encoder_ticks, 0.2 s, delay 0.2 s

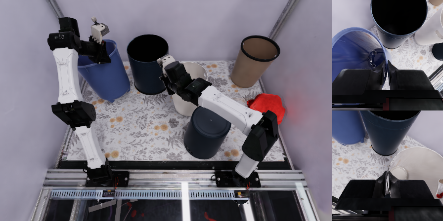R joints 45 102 93 -27 18 3, 385 13 236, 76 34 -55, 48 -87 13, 6. L joints 11 126 153 -79 38 36, 488 299 302, 57 -53 -63, -66 -75 3, 7. Camera -123 13 858, 51 2 -86, 1 -100 -2
2560,3206,3107,1746,2248,2079,6,2170,3480,3788,1144,2486,2461,7

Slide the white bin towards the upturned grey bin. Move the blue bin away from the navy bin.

2562,3211,3067,1857,2228,2086,0,2195,3485,3741,1224,2495,2537,0
